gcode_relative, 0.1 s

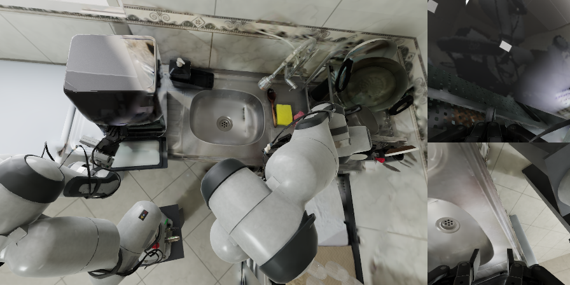R 232 -358 199, 14 54 -83, -84 51 19, 40. L 483 262 173, 87 -49 4, -46 -76 46, 0. Camera 97 -13 1014, 25 -12 -96, -16 -98 8

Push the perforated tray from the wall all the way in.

T1 G91 G1 X0.0 Y0.0 Z0.0 A0.0 B0.0 C0.0 S39.7
T2 G91 G1 X-0.3 Y0.1 Z-0.1
